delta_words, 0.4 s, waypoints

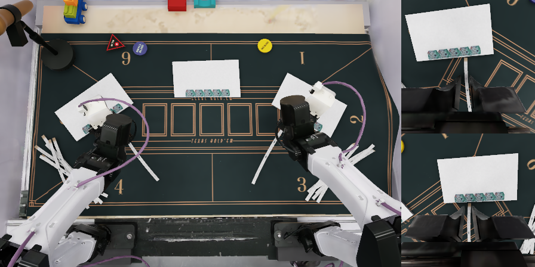R 292 776 149, 38 73 57, 82 2 -57, 21. L -250 778 107, -32 75 58, 87 -1 49, 20. Camera 813, 1 99 12, 100 -1 0

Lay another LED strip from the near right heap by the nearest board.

R right 53 up 25 near 28 tipnear 1 cw 1 tipleft 1 open 40 L left 55 up 23 near 11 tipnear 2 cw 3 tipright 2 open 39
